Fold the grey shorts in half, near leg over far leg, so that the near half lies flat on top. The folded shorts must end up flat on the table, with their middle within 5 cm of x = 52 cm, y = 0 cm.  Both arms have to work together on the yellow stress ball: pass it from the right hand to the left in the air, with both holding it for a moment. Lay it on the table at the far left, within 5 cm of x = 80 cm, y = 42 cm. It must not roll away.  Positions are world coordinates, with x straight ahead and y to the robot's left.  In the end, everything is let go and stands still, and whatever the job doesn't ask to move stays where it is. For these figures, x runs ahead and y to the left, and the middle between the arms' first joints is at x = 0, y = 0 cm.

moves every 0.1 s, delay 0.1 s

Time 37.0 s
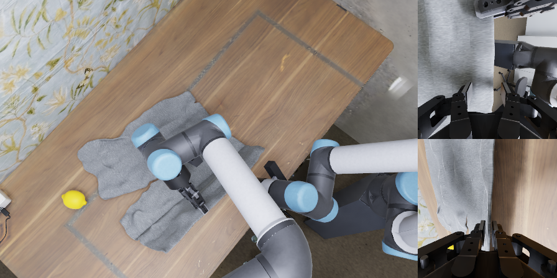C573 R513819306441577522554558439010 L492814289550565443549424457043

R511492502497500498490 L487489496505500504500
R511492502497500498490 L487488495505500504500
R512493502497500498490 L487489495504500504500
R508495501 L491492496503500503500
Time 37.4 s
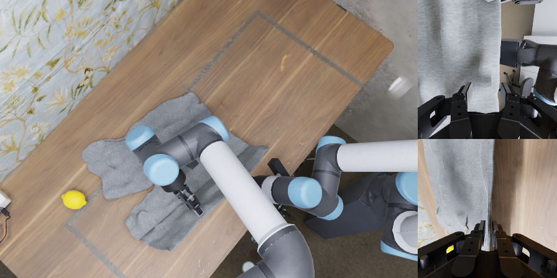C573 R517817307442580519555555437010 L488811287547569446552428454043

R508495501498500498490 L491492497503500503540
R509494501498500498490 L490491496504501503540
R511492502497500497490 L487489495505501504540
R511492502497500498490 L487488495505501504530
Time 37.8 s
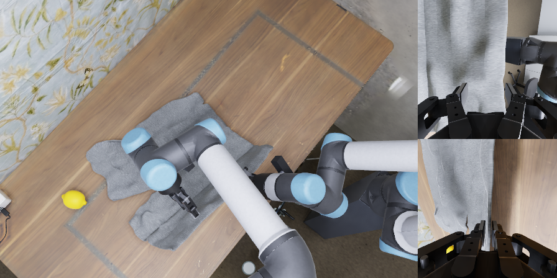C573 R520815307445582517556552436010 L484809286545573448555432451061

R511492502497500497490 L488489495505500503519
R508494501 L492492497503500502507
R507494501498500498490 L491492497504500503500
R508493501497500499490 L489490497504500504500
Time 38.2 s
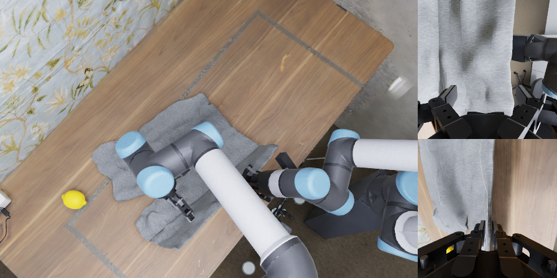C573 R523813307447584514558548434010 L480806285542577452557436448085

R510491502497500498490 L487488495505500504500
R510492502497500498490 L488489495504500503500
R510492502497500497490 L487489495505500504500
R507494501 L491491497504500503500
